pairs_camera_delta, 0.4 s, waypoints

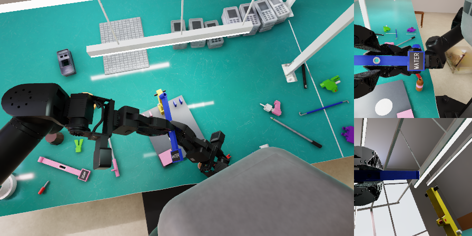R -20 22 635, -69 -65 -31, -62 31 72, 20. L -29 39 620, 79 22 58, -61 31 73, 34. Camera 861, 0 -27 -96

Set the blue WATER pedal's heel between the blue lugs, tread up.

R: position x=+0 y=+1 z=+1 rotation rx=-0.1 ry=+0.0 rz=+0.0 grip=-20 | L: position x=+4 y=+2 z=+1 rotation rx=-0.1 ry=-0.2 rz=+0.4 grip=-34
